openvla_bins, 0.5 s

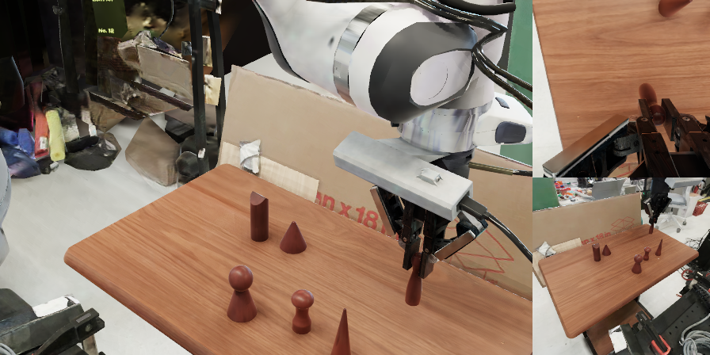R 176 97 749, 0 85 53, -72 -37 58, 17. Camera 580, 0 -85 -52

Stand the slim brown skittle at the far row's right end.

141 153 139 128 128 128 0
